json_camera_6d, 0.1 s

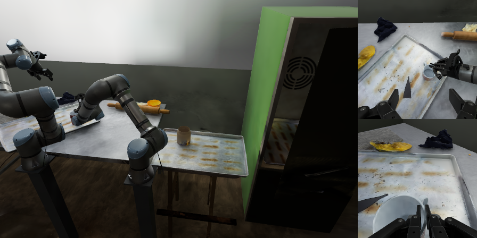R -829 -61 1769, -64 29 71, 62 -35 70, 11. L -919 -273 1483, 7 50 86, 99 7 -12, 88. Camera 965, 0 -86 -52
{"right": {"position": [-0.829, -0.061, 1.769], "rotation": [-0.455, -0.889, -0.046, 0.621, -0.354, 0.699], "gripper": 0.011}, "left": {"position": [-0.919, -0.273, 1.483], "rotation": [0.124, -0.860, 0.495, 0.990, 0.074, -0.120], "gripper": 0.088}}

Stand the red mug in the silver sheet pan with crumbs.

{"right": {"position": [-0.828, -0.057, 1.772], "rotation": [-0.457, -0.889, -0.044, 0.622, -0.354, 0.698], "gripper": 0.000}, "left": {"position": [-0.919, -0.273, 1.483], "rotation": [0.124, -0.860, 0.495, 0.990, 0.074, -0.120], "gripper": 0.088}}
